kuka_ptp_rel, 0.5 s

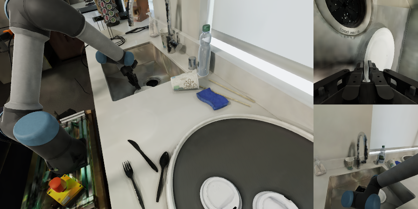R joints -138 -48 98 -117 -130 34, 422 353 32, 20 -68 -71, 20 -68 71, 7. Camera 302 -478 627, 19 70 -69, 91 -38 -14

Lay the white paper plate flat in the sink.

GRIP(22.1)
